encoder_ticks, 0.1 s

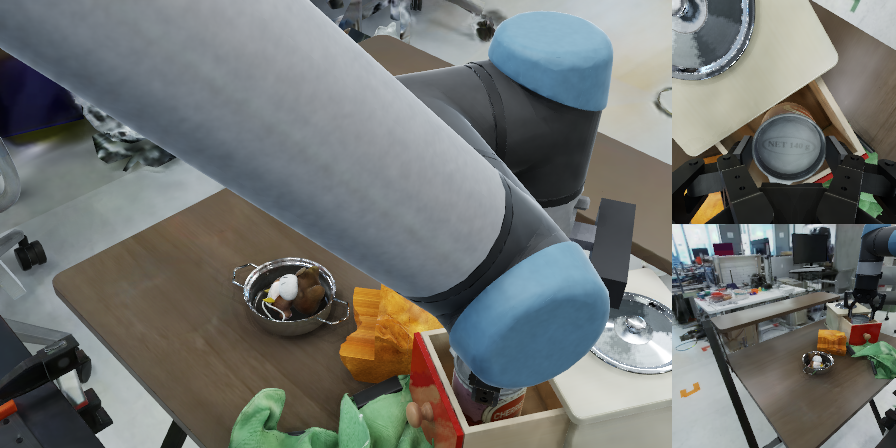R joints -202 -53 100 -137 -90 38, 628 -108 111, 0 0 -100, -87 -50 0, 63. Camera 234 -366 634, 50 59 -64, 77 -64 0
-248,1444,3184,492,1022,2482,63

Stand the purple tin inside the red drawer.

-248,1464,3188,472,1023,2481,64
